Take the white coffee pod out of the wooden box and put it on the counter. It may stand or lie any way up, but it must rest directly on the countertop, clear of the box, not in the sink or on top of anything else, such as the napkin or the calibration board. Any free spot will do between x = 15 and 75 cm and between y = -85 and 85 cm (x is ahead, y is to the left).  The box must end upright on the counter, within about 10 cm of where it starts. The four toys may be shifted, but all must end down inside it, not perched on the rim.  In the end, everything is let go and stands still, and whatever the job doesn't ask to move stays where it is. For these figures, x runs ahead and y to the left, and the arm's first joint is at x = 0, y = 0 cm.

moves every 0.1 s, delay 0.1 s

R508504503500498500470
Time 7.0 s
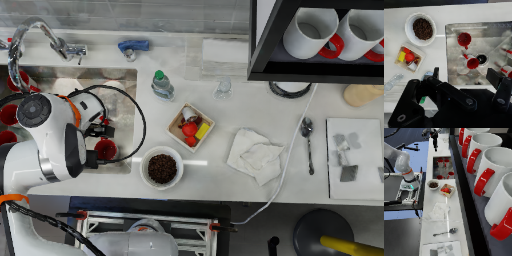C580 R433764291506600504401506511088e454699171

R515509507500496500470
R527515512499494501472
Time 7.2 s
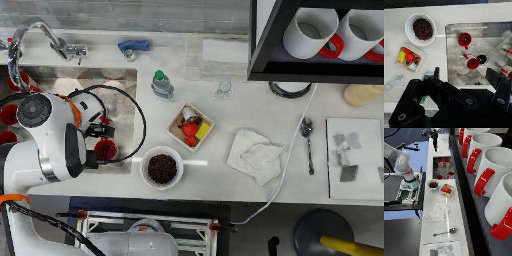C580 R434764291506600504401506511081e454699171

R537520518500492501482
R531516516500493500491
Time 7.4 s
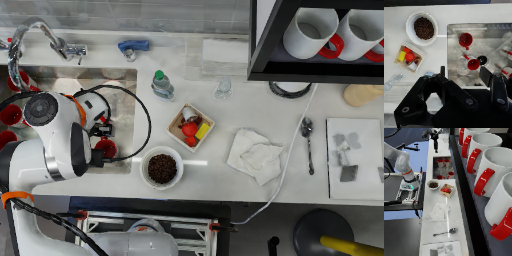C580 R437766292506600503400505508062e455698172

R533518517500493500500
R535519517500493500500
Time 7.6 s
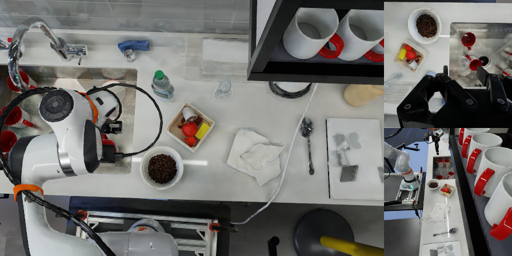C580 R441769294505600503400504505057e455697173

R537521518501493500500
R541524519500493500500
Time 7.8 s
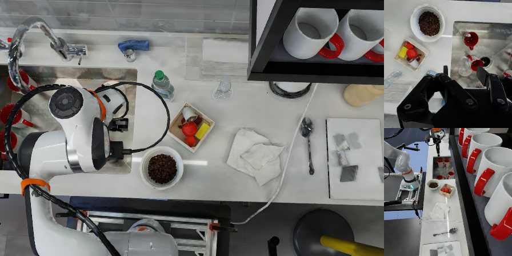C580 R445772296504600503400504502057e456697175

R542526520500492500500
R540525519500492499500
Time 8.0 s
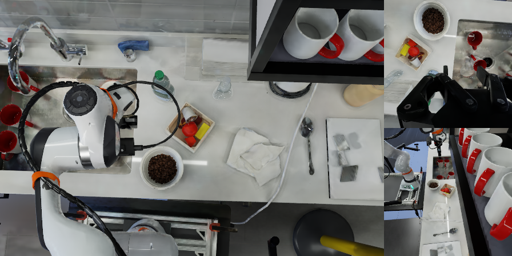C580 R451775298504600502400504499057e456696177

R541526519500492499500
R541527519500492500500
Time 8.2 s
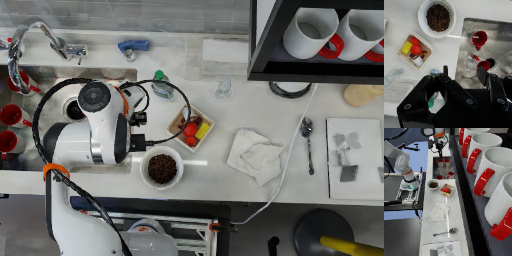C580 R456779300503600502400503496057e457694180

R539527519500493500500
R539528519500493500500
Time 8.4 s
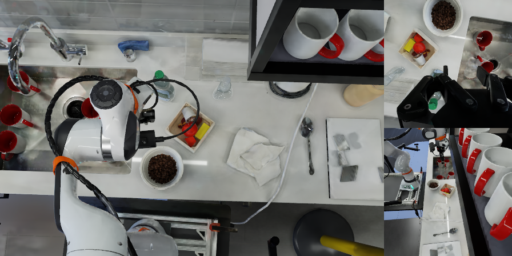C580 R461783302503600502400503493057e457693183

R539530519500492499500
R538529518500492499500
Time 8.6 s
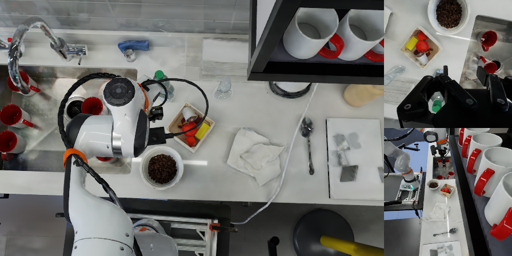C580 R466787305502600502401502490057e458692187

R538531517500492499500
R538533517500492500500
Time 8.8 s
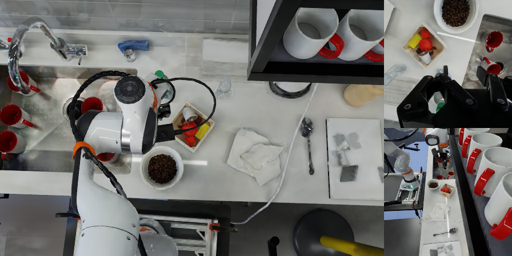C580 R471792307502600501401502486057e459691191

R536532517500492500500
R536534517500492500500
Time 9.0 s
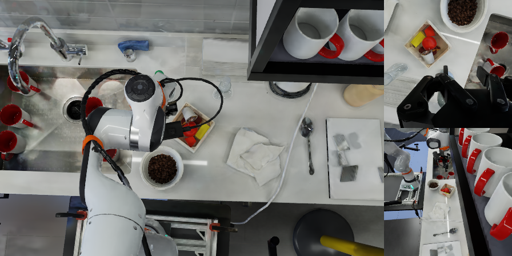C580 R476796309501600501401502483057e459690196

R536536517500492499500
R534535516500492499500
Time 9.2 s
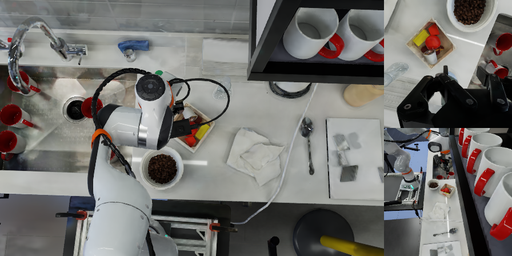C580 R480801310501600501402501480057e461689201

R534537516500492499500
R533538516500492499500
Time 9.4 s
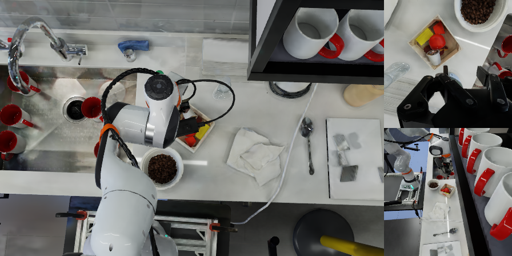C580 R484807312500600501403500477057e462689206

R532536517500493499500
R529537516500493499500
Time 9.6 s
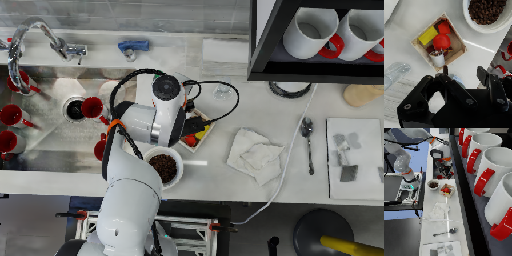C580 R488813313500600501404500474057e463689212

R526534516500493500500
R522531515500493500500
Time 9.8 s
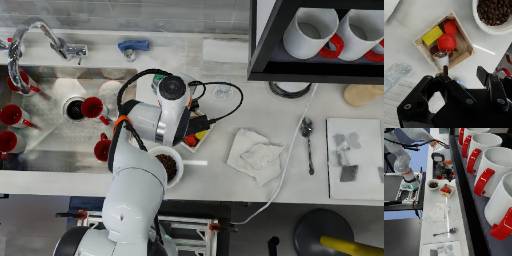C580 R491818314501600500404501471057e464689217

R519526514500494500500
R515521513501495501500
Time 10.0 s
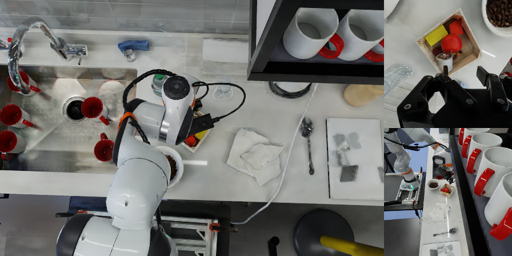C580 R494823315501600500405501467057e465690223

R512517511501496501500
R511513510501497501500
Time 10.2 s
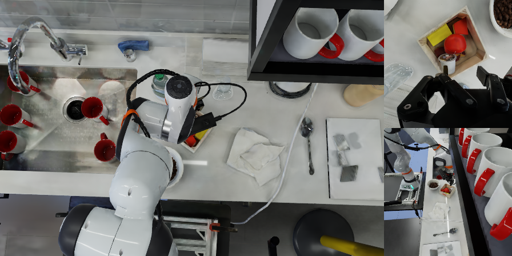C580 R495826316501600499406501465057e466690226

R510510509
R509509509
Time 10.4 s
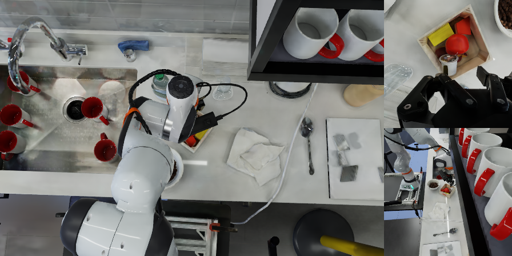C580 R496829316501600499407500464057e466691229

R509508509502498501500
R509508508502498501500
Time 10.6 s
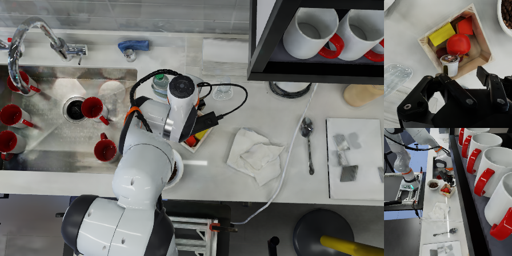C580 R496830317501600498407500463057e466691230

R509507508
R508504507
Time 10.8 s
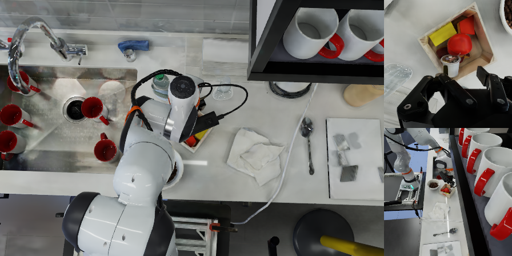C580 R497831317501600499407500463057e467692232

R507502507
R506500507
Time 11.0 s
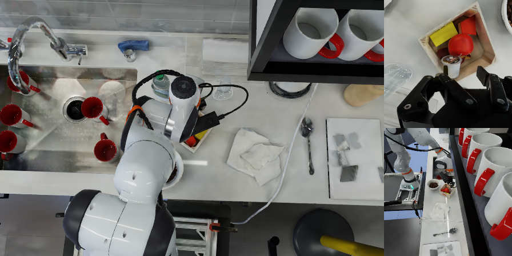C580 R497832317500600498407500462057e467692233

R506499507
R506499506
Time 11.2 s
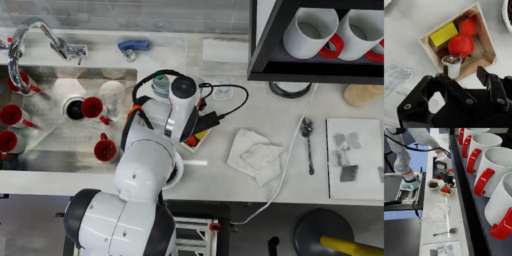C580 R497833317501600498407500462057e467692233

R506499506
R505499505
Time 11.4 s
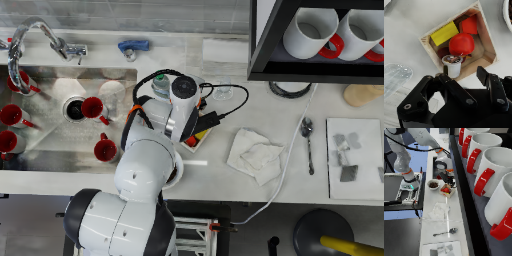C580 R498832318500600499407500462057e467692233

R503500503
R501500502
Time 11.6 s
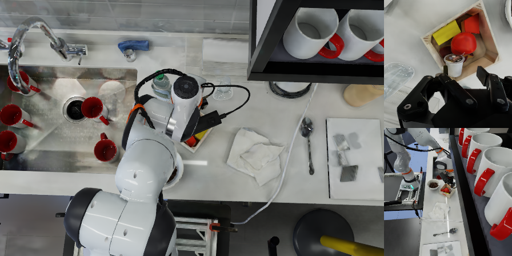C580 R499832318500600500407500462057e467692233

hold
hold
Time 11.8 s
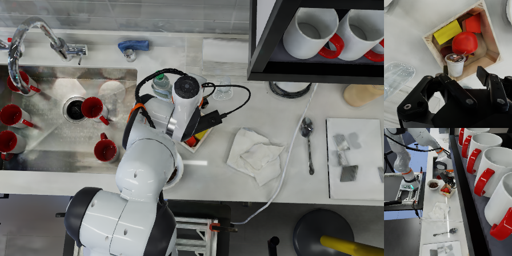C580 R499832319500600500407500462057e467692234

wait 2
R498505496500503500500
R497510493500507500500
R497515492500507500500
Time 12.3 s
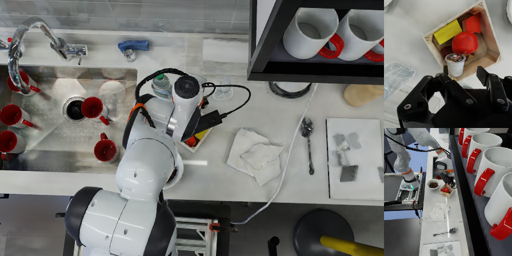C580 R499833319500600500407500463057e467692234

R497518493500506500500
R498520494500504500500
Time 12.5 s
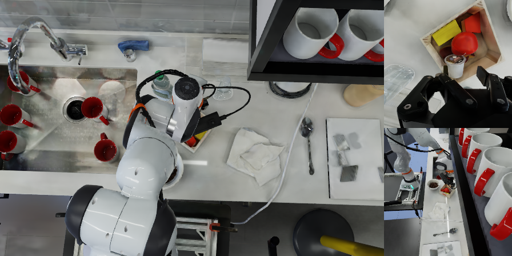C580 R499835318500600500406500465057e467693235

R498520495500503500500
R498521496
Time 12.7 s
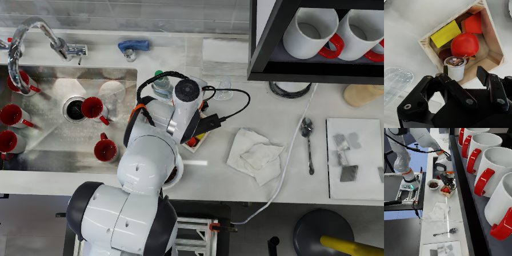C580 R499837318500600500406500466057e468693237

R497521497
R497521497
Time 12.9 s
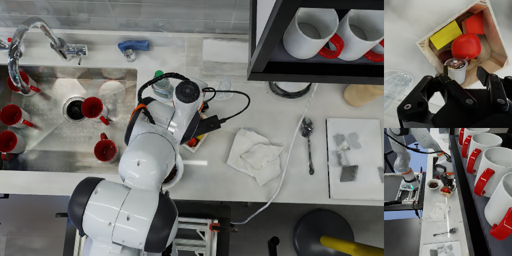C580 R499840317500600500406500467057e468694239

R496521497
R496518497
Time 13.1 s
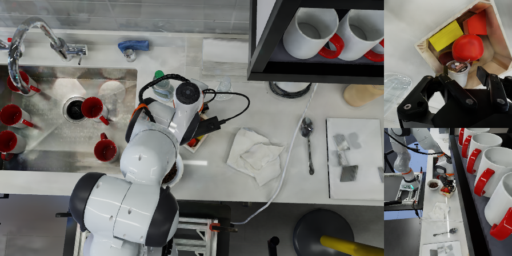C580 R499843317500600500405500468057e468695242

R496515498
R496510498
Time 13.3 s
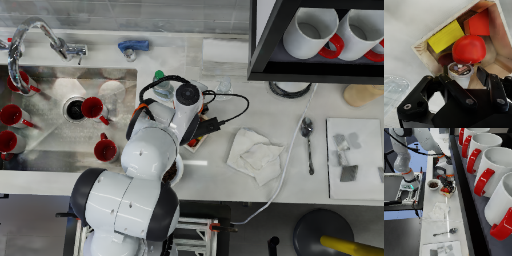C580 R499846317500600500405500468057e468696244

R496506499
R497503499
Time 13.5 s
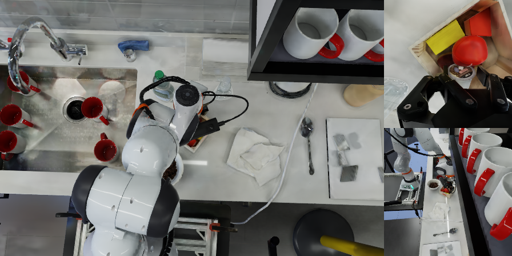C580 R499848317500600500405500468057e469697245

R497501499
R497500499500500500460
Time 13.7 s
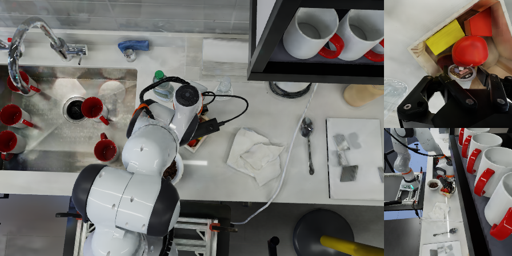C580 R499848317500600500405500468057e469697246

R497500499500500500460
R497500499500500500460
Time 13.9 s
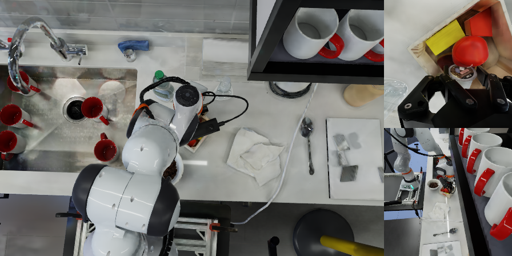C580 R499848317500600500405500468050e469697246

R497500499500500500460
R497500499500500500460
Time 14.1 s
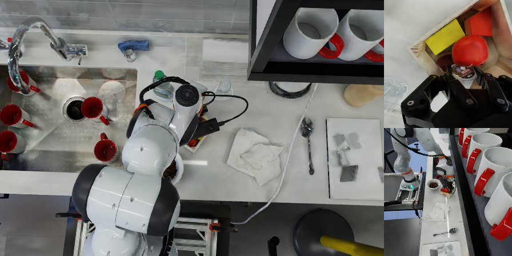C580 R499848317500600500405500468044e469697246

R497500499500500500460
R498500498500500500460
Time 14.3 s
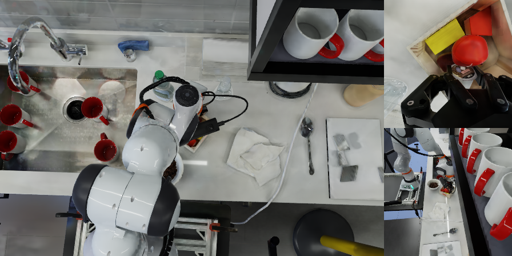C580 R499848317500600500405500468044e469697246

R498500498
R499500498
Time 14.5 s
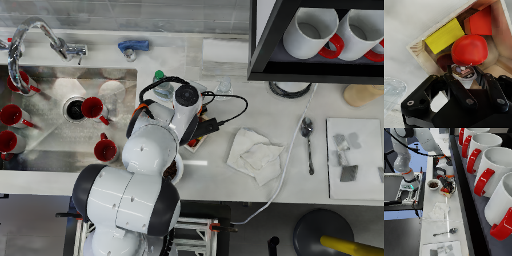C580 R498848317500600500405500467044e469697246

R499500498
R499500498
R499492498
R499485498
R499473498
R500461498
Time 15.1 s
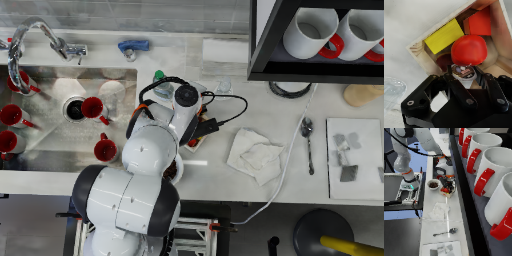C580 R498847317500600501405500467044e469697245

R500452497
R501448496
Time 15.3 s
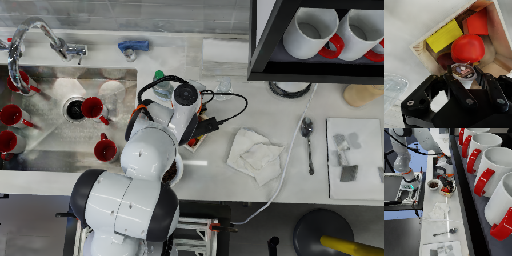C580 R498844318500600501406500467044e468695242

R504453492
R506460489
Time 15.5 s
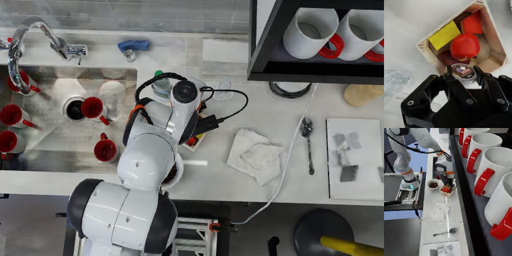C580 R497837318500600501406500467044e467693237

R506474489
R505484490
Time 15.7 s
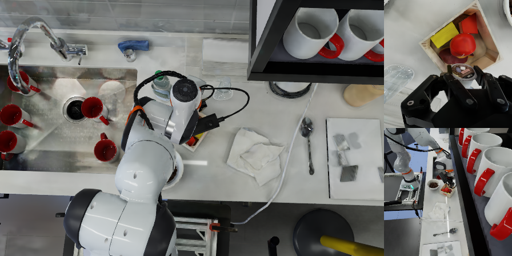C580 R498832318500600502406500467044e467692232

R504491492
R504494494
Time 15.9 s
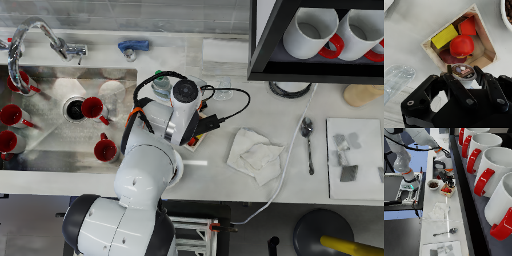C580 R498830317500600502406500467044e467691230

R505494495
R505494496
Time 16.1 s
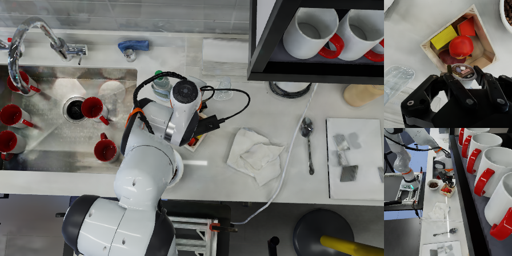C580 R498831316500600502406500467044e467691230

R504494497
R503494499
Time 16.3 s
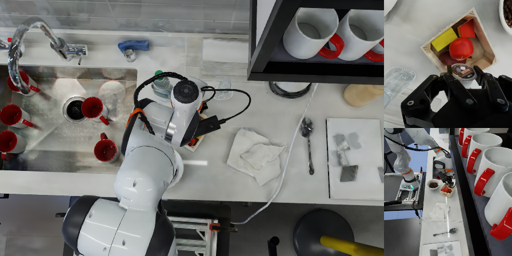C580 R498830315500600501405500467044e467691229

R501496501
R499498502
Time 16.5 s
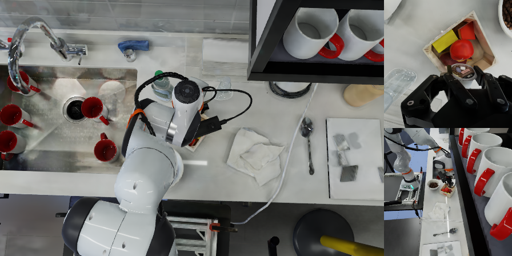C580 R499829315500600500405500468044e467691228

R499500503
R499501503
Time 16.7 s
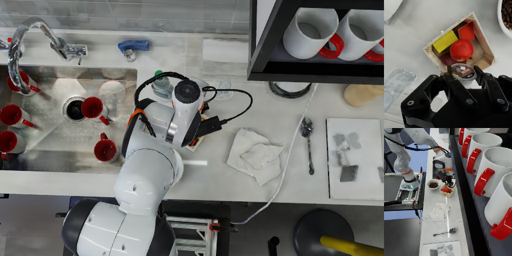C580 R499829315500600501405500468044e467691228

R500501502
R501502501
